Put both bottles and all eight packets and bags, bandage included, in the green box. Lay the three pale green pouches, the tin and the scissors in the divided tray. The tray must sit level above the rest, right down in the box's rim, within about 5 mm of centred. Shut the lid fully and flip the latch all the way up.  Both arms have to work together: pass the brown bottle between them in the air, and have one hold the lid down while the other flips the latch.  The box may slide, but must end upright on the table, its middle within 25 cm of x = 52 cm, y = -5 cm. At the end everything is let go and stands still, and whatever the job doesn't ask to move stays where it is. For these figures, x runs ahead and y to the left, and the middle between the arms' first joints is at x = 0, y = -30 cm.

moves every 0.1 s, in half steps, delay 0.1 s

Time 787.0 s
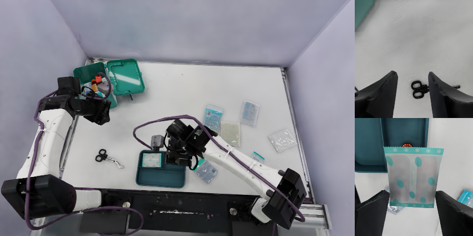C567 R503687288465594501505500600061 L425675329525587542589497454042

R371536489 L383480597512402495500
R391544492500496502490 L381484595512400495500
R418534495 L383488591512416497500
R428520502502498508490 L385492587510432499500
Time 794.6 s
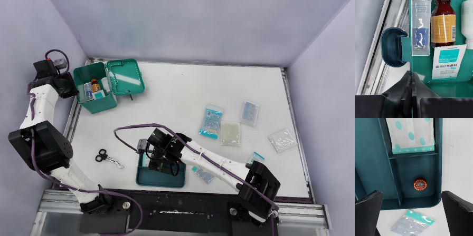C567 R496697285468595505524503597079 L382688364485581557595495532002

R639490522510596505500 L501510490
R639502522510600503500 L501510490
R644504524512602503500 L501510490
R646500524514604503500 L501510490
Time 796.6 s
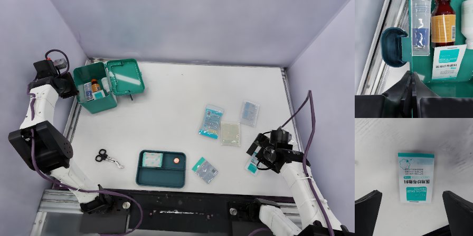C567 R594703288523593530580500440081 L382688364485581557595495532002

R514510503504500494500 L501510490
R512510501 L501510490
R510508501 L501510490
R510508501 L501510490
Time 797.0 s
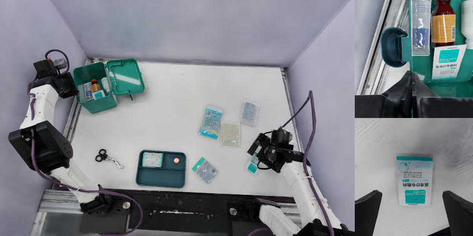C567 R595704288523592531580500440081 L382688364485581557595495532002

R510508501 L501510490
R510506499 L501510490
R510502501 L501510490
R508500502 L501510490
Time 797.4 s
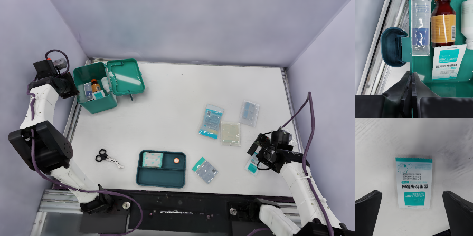C567 R595705288523592531580500441081 L382688364485581557595495532002

R506500500 L501510490
L501510490
L501510490
L501510490
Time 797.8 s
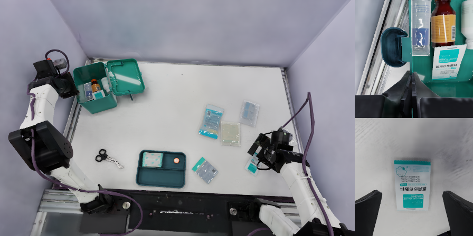C567 R596705288525592531580499440081 L382688364485581557595495532002

L501510490
L501510490
L527510478496496498499
L552508465496490498499
L577508451494484498499
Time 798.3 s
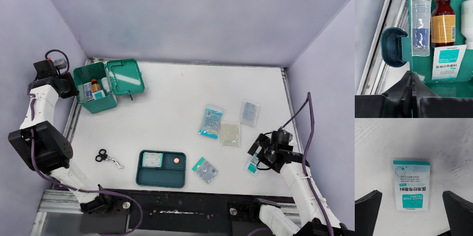C567 R596705288525592531580498440081 L382688363485580558595495532002

L595508440490480497499
L611506440490482497499
L615506439490484495499
L613504439490482497499
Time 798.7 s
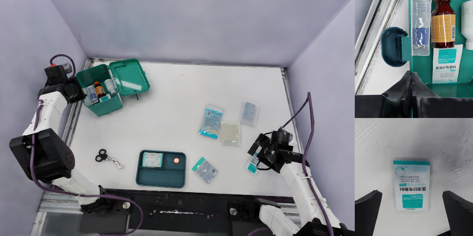C567 R596705288525592531580498440081 L392688358478579557591495541002

L607504440490480497499
L603502438492478496499
L600502436492478496499
L600502434492478496499
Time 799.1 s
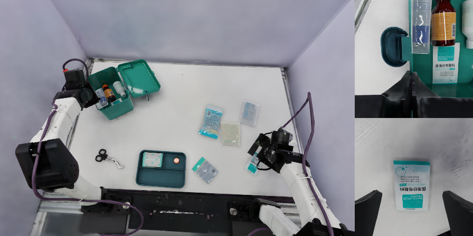C567 R596705288525591532580499440081 L406688352474579555587495548002

L598500434492478496499
L598500432492478496499
L596500430492478496499
L594500430492476496499
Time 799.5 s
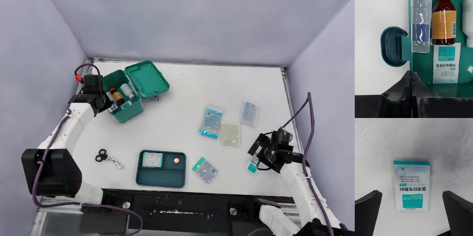C567 R596705288525591532580498440081 L420688346470579553583495555002

L592500431492476496499
L590498431494474498499
L588498431494474498499
L588498431494474498499
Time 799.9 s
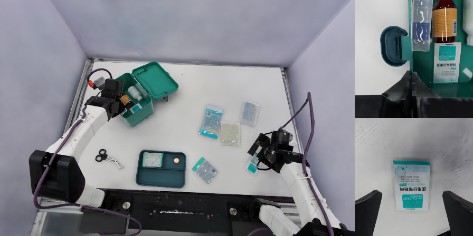C567 R596705288525591532580498440081 L436688340465580549577495563002

L588498431494474498499
L588498433492474498499
L589498437494474498499
L587496443494472498499
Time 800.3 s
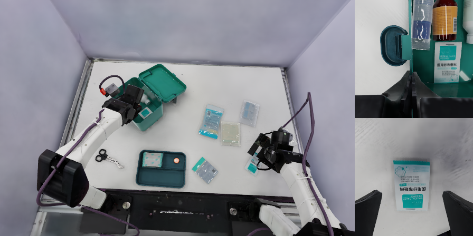C567 R596705288525591532580498440081 L447688333461580546572495569002

L585496443496472500499
L585496443496472500499
L585496443496472500499
L583496443496474500499
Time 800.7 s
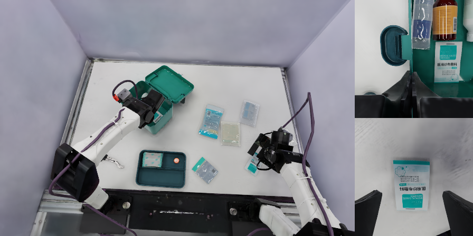C567 R596705288525592531580498440081 L461688328457580542565495576002

L579496443496474500499
L569496448496476500499
L561496450496478500499
L550496457496480500499
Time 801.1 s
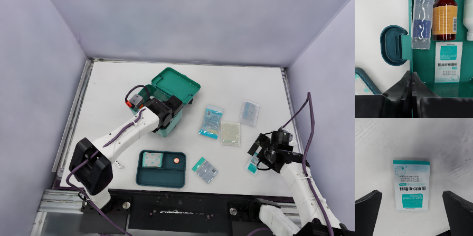C567 R596705288525592531580498440081 L473688323453580538558495581002

L542496460496482500499
L536496464496486500499
L534496468498488498499
L532496470498490498499
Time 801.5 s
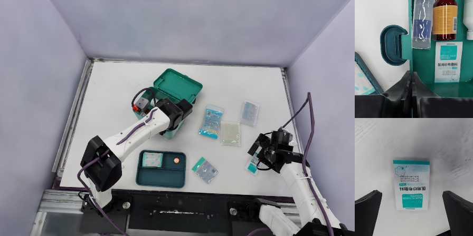C567 R596705288525592531580498440081 L479688320451580535553495585002

L528496472498492498499
L523496477498492500499
L519496481
L515496483
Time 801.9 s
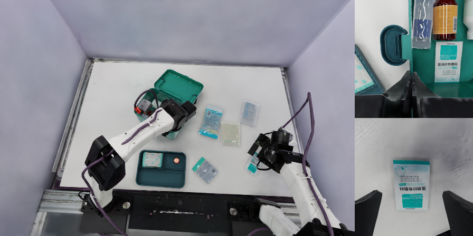C567 R596705288525592531580498440081 L481688318450580533550495586002

L513496483
L511496485
L511496485
L509496485
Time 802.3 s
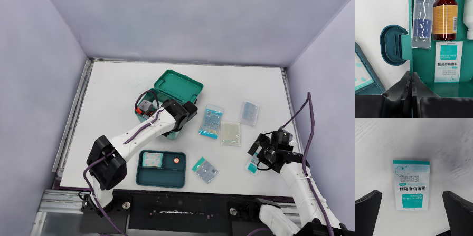C567 R596705288525592531580498440081 L482688318450580533549495587002

L505496490
L502496494
L498496498
L494496500
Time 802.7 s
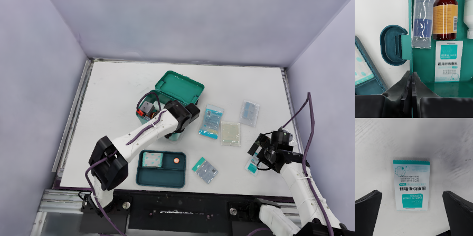C567 R596705288525592531580498440081 L484688316450581532548495588002

L494496500
L494496500
L494498500
L494498500
L496498498
L496498498
L496498498
L496498498
L496498498
L496498498
L496498498
L496498498
L496498498
L496498498
R502514506500498500500 L496498498498502500527
R505528512 L496498498498502500527
R505538514 L496460500506500496523
R507542518 L496420502516500491500
